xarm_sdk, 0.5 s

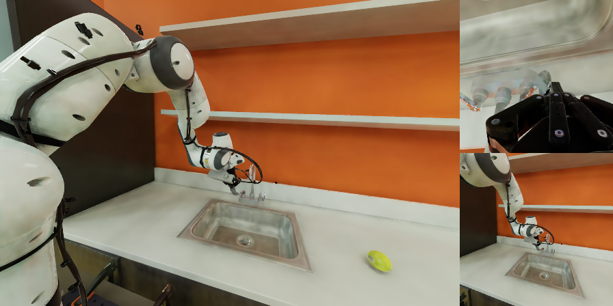R 719 -156 205, 43 -10 -90, 22 98 0, 0. Camera -94 -348 539, 95 25 -15, 27 -96 5
arm.set_servo_cartesian([719.4, -155.5, 205.4, -180.0, 26.1, 167.3])
arm.set_gripper_position(0)

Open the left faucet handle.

arm.set_servo_cartesian([691.1, -179.4, 207.6, -179.8, 26.7, 167.8])
